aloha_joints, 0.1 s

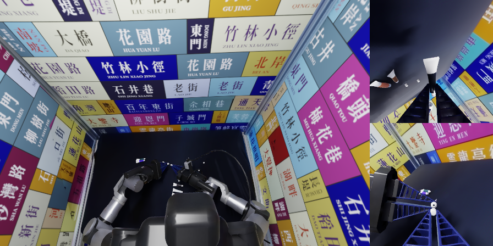R joints -27 -33 54 -93 -11 0 -40, 411 68 119, 59 78 -19, 64 -60 -47, 10. L joints -13 42 -22 -104 63 40 -14, 429 112 101, 54 -57 -63, 81 12 58, 11. Camera 45 -12 1314, 49 -1 -87, -3 -100 -1
[-0.228, 0.741, -0.382, -1.820, 1.098, 0.704, -0.248, 0.11, -0.470, -0.577, 0.946, -1.618, -0.198, -0.004, -0.690, 0.09]

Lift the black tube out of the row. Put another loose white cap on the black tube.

[-0.228, 0.741, -0.382, -1.820, 1.098, 0.704, -0.248, 0.09, -0.507, -0.580, 0.962, -1.617, -0.209, 0.025, -0.676, 0.04]
